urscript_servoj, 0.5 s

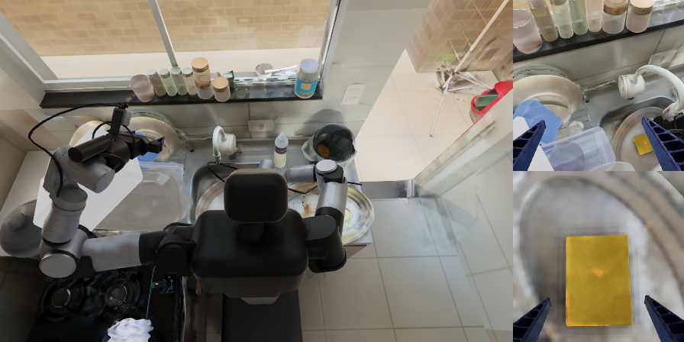R joints -74 -35 84 -94 105 -45 77, 324 67 66, 0 50 -87, 100 0 0, 97. L joints 42 94 108 -119 112 83 69, 336 327 598, 80 -19 -57, -25 -97 -2, 103. Camera -188 -35 1296, 48 1 -88, -2 -100 -2
servoj([-1.2954, -0.6084, 1.4668, -1.6381, 1.8370, -0.7864, 1.3358]) # right
rq_move(16) # right
servoj([0.7313, 1.6458, 1.8772, -2.0729, 1.9566, 1.4423, 1.2040]) # left
rq_move(0) # left

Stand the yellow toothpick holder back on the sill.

servoj([-1.0925, -0.7717, 1.2187, -1.7010, 1.5996, -0.8705, 1.1188]) # right
rq_move(15) # right
